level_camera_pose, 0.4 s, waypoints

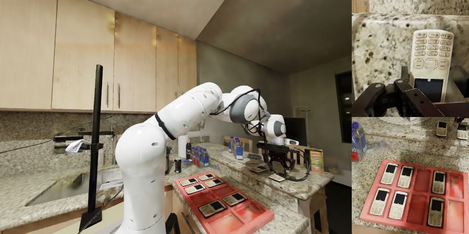R 617 309 612, 1 100 0, -43 1 90, 59. Camera 467, 0 -5 100, 100 1 0
R654577403501600500457501590059

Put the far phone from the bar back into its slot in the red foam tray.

R652583403500600500459500591086
